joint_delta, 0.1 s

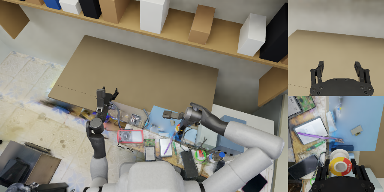R joints 131 48 -139 -116 74 55 30, 344 -204 155, 2 7 -100, 94 -34 0, 49. L joints -11 8 -2 -117 -8 51 -10, 571 217 262, 96 -17 -24, -17 -99 0, 72. Camera 50 26 1245, 43 -1 -90, -3 -100 0

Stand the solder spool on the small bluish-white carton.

R519549488487441503546458
